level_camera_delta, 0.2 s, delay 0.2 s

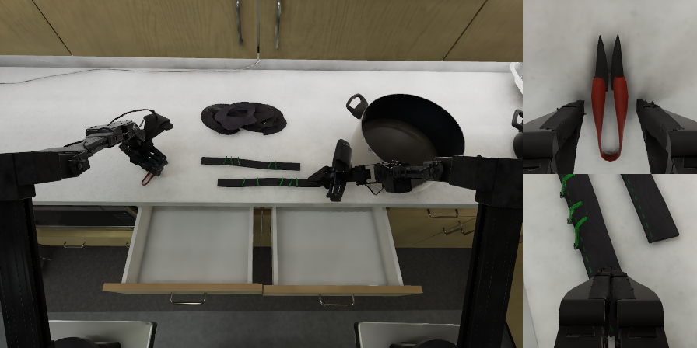R 166 735 370, -73 64 25, 33 1 94, 0. L -344 753 406, 0 100 -1, 89 0 -46, 39. Camera 766, 1 89 46, 100 -1 0

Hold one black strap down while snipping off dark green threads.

R500501499500500500500 L500500500500500500485
